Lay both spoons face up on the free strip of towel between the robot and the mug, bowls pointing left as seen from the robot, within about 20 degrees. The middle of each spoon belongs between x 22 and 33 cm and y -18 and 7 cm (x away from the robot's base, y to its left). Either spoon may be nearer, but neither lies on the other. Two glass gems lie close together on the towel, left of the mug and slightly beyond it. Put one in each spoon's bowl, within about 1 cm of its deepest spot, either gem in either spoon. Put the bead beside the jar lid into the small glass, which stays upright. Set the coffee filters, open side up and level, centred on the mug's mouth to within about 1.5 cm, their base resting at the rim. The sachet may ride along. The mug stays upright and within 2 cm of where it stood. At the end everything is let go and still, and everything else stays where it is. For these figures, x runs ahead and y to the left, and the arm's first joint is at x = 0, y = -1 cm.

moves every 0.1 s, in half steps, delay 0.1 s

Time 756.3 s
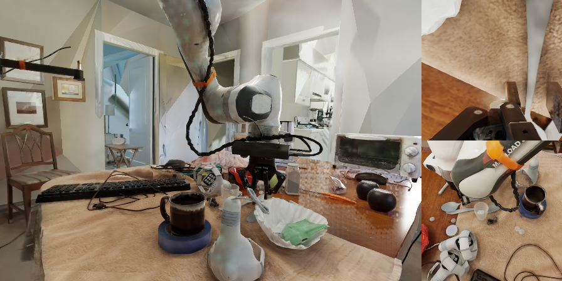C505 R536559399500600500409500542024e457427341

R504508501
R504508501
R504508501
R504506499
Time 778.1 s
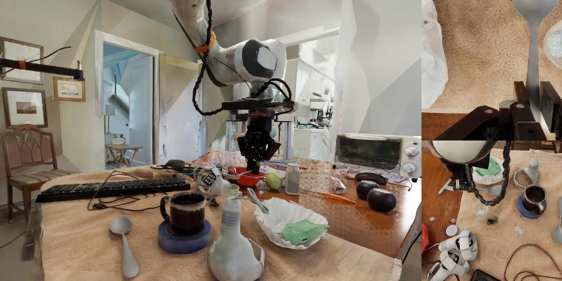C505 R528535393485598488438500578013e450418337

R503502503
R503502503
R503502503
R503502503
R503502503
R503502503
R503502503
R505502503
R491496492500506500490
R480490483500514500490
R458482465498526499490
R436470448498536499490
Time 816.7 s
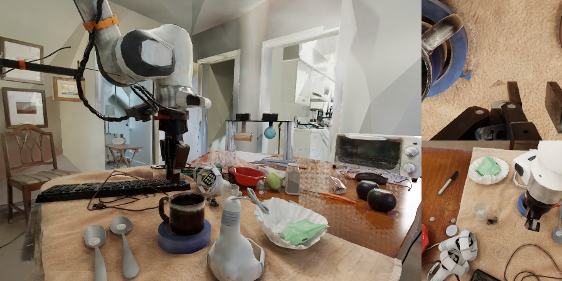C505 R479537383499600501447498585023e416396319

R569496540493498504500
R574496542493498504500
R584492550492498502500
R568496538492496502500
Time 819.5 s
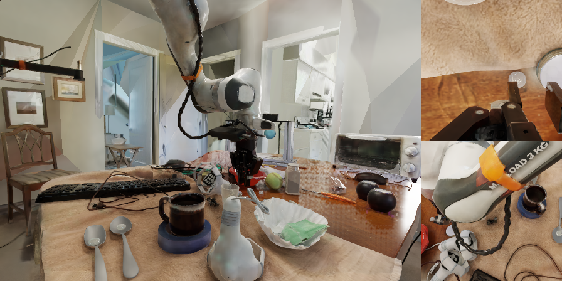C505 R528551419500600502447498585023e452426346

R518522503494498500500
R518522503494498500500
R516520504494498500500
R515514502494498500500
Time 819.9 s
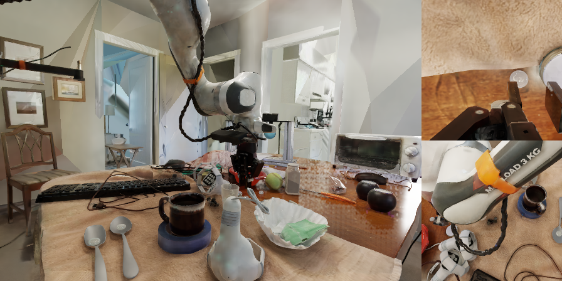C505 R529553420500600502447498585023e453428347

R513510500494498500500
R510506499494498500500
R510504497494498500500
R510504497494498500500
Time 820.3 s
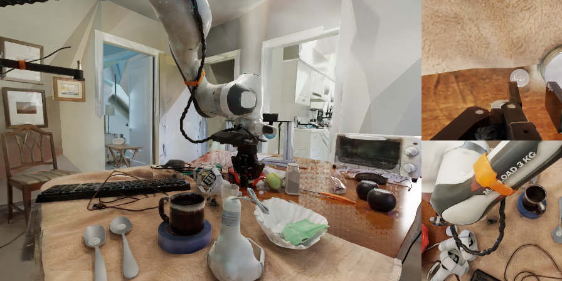C505 R529554420500600502447498585023e454429348

R508504498
R504504499
hold
hold
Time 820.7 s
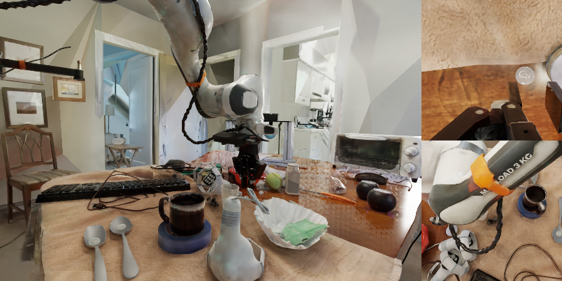C505 R530555420500600500446500584023e454430348

hold
hold
hold
hold
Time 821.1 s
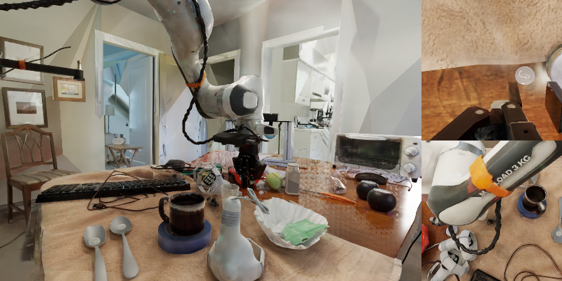C505 R530555420500600499446500584023e455431348

hold
hold
R499508498500500500478
R499520498500500500478
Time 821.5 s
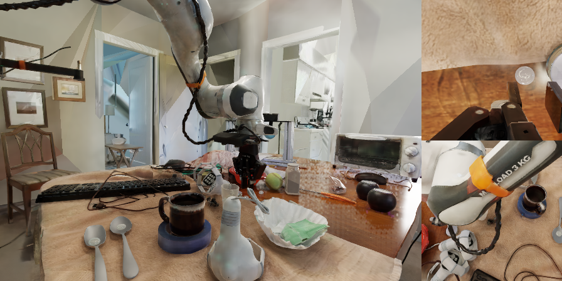C505 R530555420500600499446500584020e455431348

R499526498500500500481
R502530499502498499490
R503526503
R506522505
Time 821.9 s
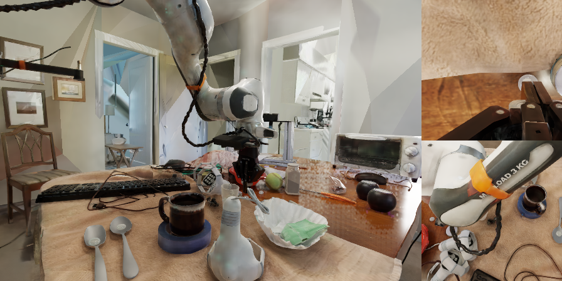C505 R529558419499600498446501584000e455432349

R509518508
R511516507
R511514509
R511514509
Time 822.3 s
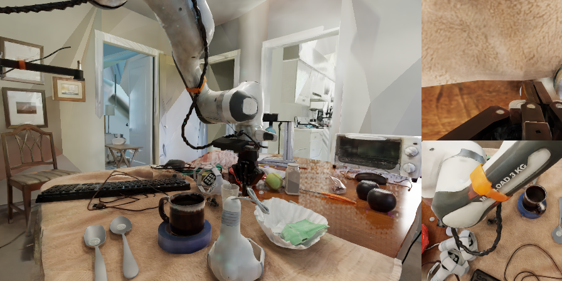C505 R529560418498600498446501584000e456433349

R511512509
R509512510
R509512510
R509512510
R513512509
R519512509
R523512508
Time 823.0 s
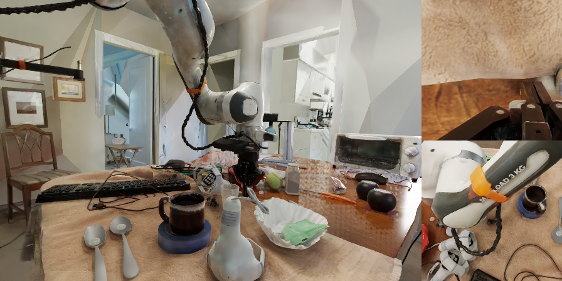C505 R530560419499600499446501584000e456434349

R527512506
R529512506
R528512504
R524512503
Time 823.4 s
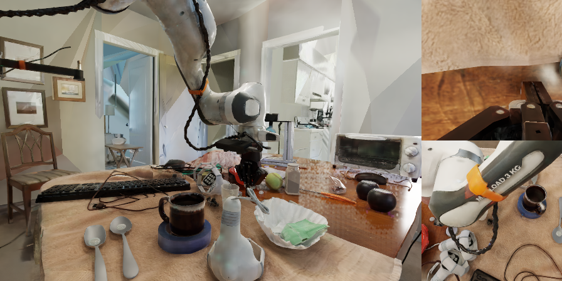C505 R533560420501600499447501585000e457435350

R519512500
R512504498
R507496496
R505488496499498504530
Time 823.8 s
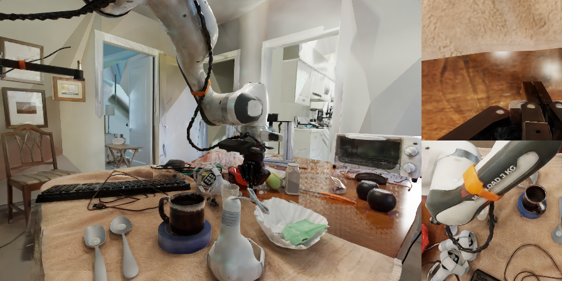C505 R535560421502600500447501585000e457436350

R504480499499498504530
R504476501501496504527
R504476501501496504518
R500480500501496504510
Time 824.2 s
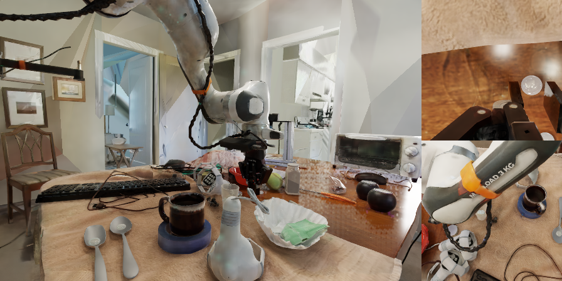C505 R536558421502600500447501585029e457436350

R497486497
R494488495
R494490495
R494490495
R494490495
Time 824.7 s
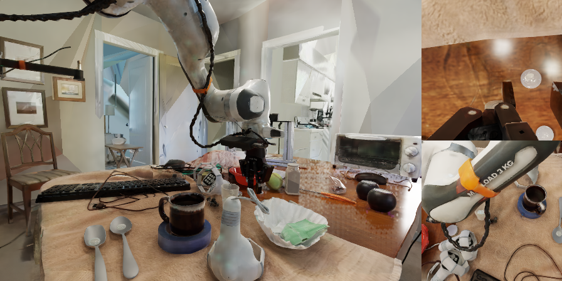C505 R537557421502600499447501585031e457436350

R494490495
R495492497
R496492499
R494494500
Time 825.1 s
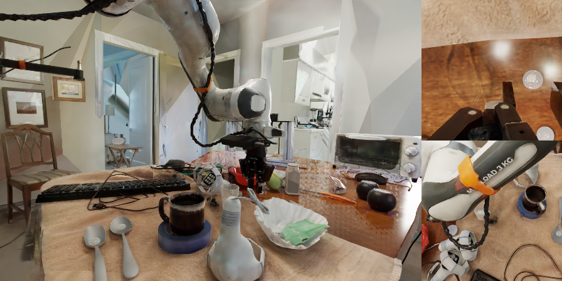C505 R537556421500600499445501584031e457436350

R494498502
R494500500
R496502499
R496502499
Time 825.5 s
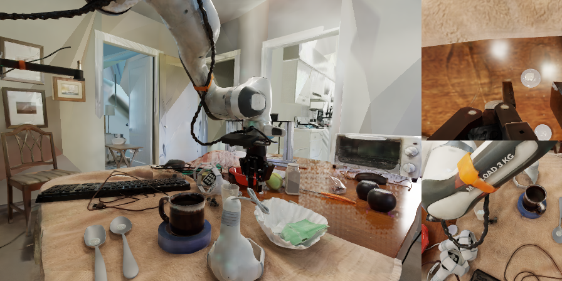C505 R537556421500600500445500584031e458436349

R496502499
R497502497
R497502497
hold
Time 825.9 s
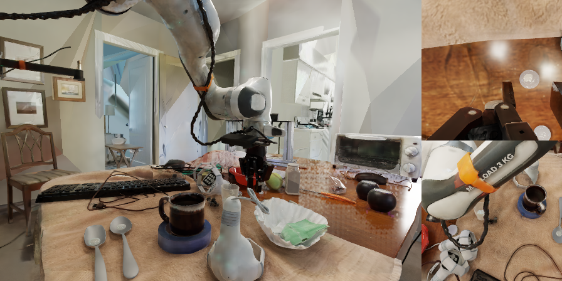C505 R536556421499600500446500584031e457435349

hold
hold
hold
hold
hold
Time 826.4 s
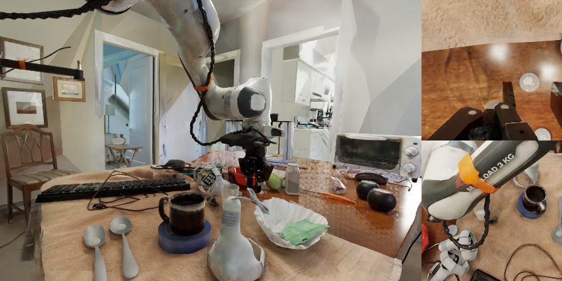C505 R536556421499600500446500584031e457435349

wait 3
R504512507
R508522512
R508530512
R508538514
R508538514
R511536515
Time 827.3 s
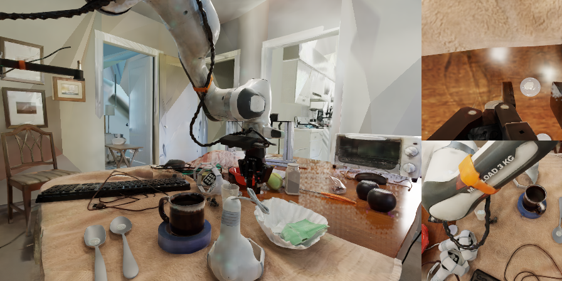C505 R535558420499600499446500584031e458436349

R511530515
R513526517
R513524517
R513524517
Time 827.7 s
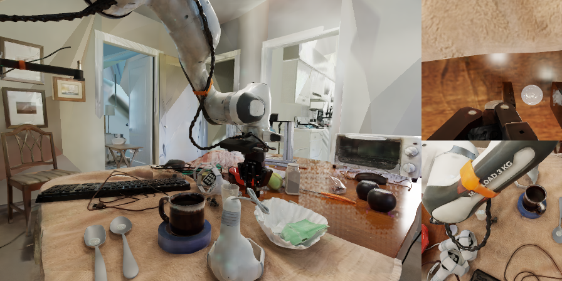C505 R535560420499600499446500584031e458437350

R515524516
R515522516
R515520516501500498470
R515518516501500498470
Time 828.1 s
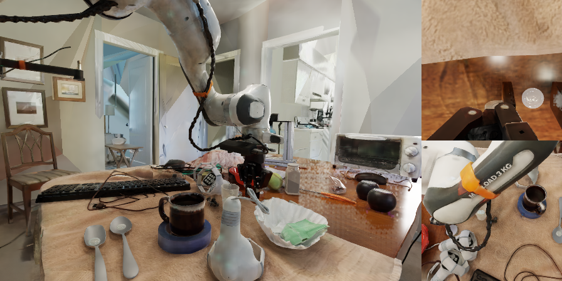C505 R535561420499600499446500584027e458438350

R515516516501500498473
R515516516501500498482
R515516516501500498485
R515516514501500498485
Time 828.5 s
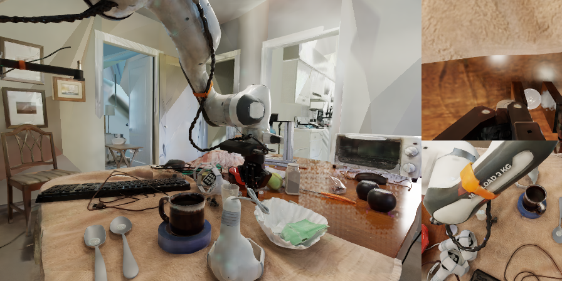C505 R535561421499600500446500584016e459438350

R510516514499500498485
R507516508
R501516504
R498514499
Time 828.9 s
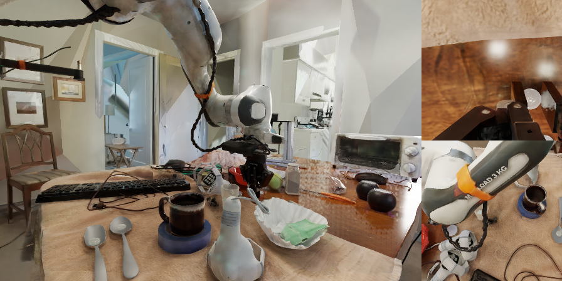C505 R537562423500600501446499584016e459440351

R494514495
R491500490
R485484486
R469456466496496501490
R453428448496492501490
R429396423496488501490
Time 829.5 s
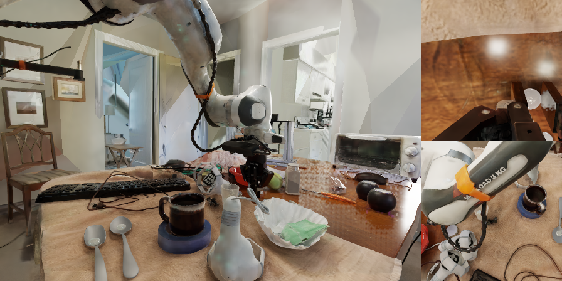C505 R536560422500600500444500583016e457436349

R411370402498486501490
R421388411498488501490
R411392402499488502490
R401400396499486502490
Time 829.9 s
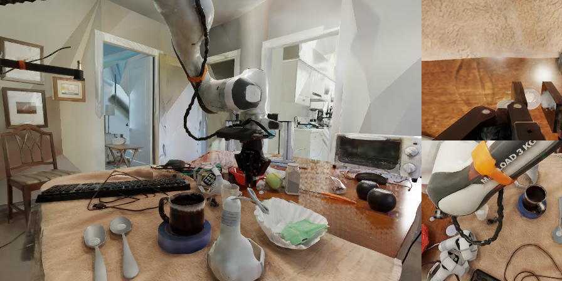C505 R531548414501600500440501580016e452425344

R414426415501490502490
R420438424501492502490
R428450436502494501490
R434460443502494501490
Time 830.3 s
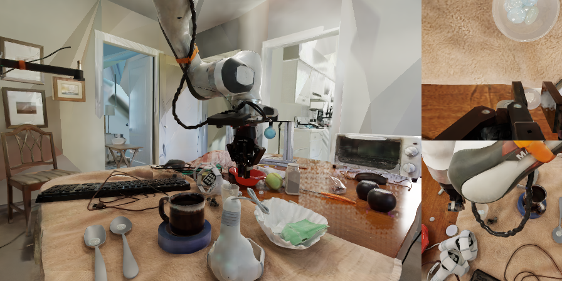C505 R523540405500600499436500577016e446415338

R443464450
R448470453
R452474458500496500490
R455478461
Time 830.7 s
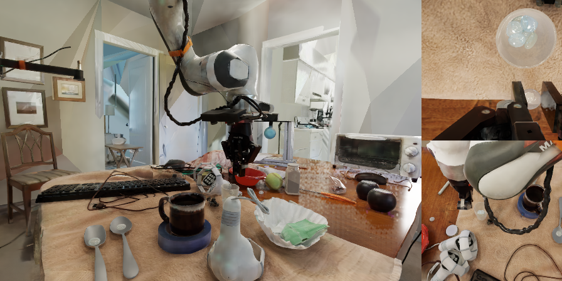C505 R520539402500600500435500576016e443412335

R457480463
R460484464
R462486465
R465486469
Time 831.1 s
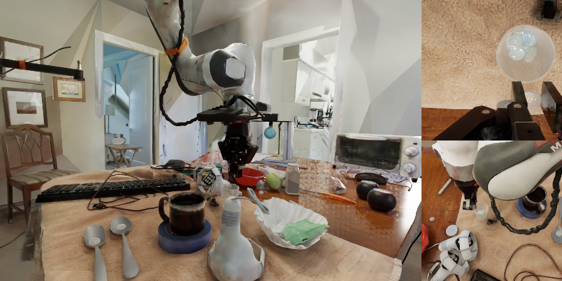C505 R518539400500600499434500575016e442410334

R468484472
R472480475
R474478477
R474478477
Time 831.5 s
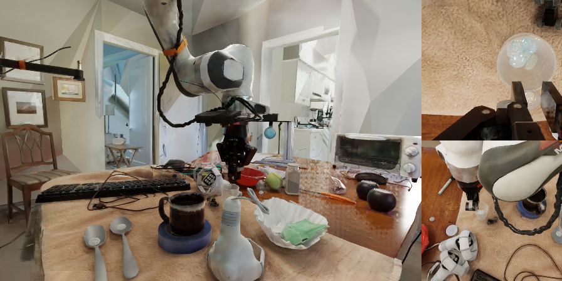C505 R517540399500600499434500575016e441410334

R475478478
R477480478
R480484483
R486490488
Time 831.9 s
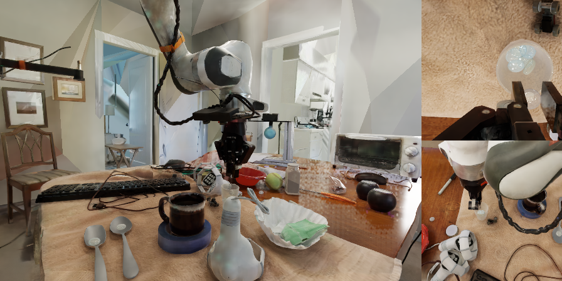C505 R515538397500600500434500575016e440408332

R494498494
hold
R504506501
R507506502
